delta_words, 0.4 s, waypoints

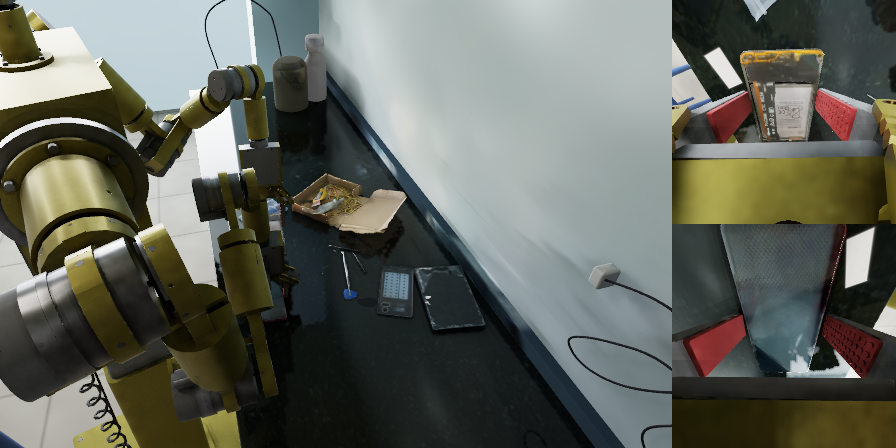R -157 785 750, -4 98 21, -98 0 -20, 80. L -169 723 929, 3 98 -20, 98 1 20, 70. Camera 794, 0 61 79, 100 0 0

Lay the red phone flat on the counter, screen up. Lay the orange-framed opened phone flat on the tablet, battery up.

R up 21 tipaway 0 open 3 L right 0 close 6
